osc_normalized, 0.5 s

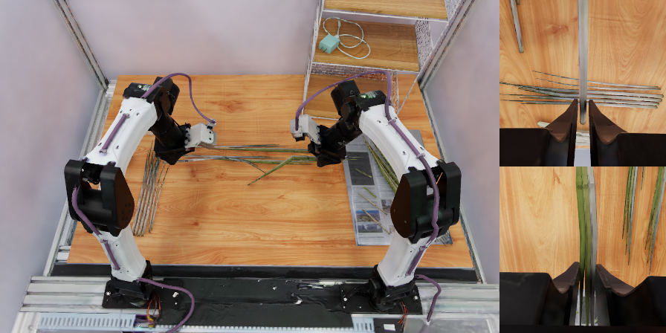R 334 -160 137, 0 51 -86, 100 -2 -2, 13. L 331 240 140, -2 -23 -97, -100 -5 3, 6. Camera -168 8 960, 50 2 -86, 2 -100 -2

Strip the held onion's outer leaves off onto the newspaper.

[0.048, -0.163, 0.335, 0.003, -0.011, -0.153, 0.75, -0.032, 0.120, 0.048, -0.010, -0.024, 0.148, 0.92]
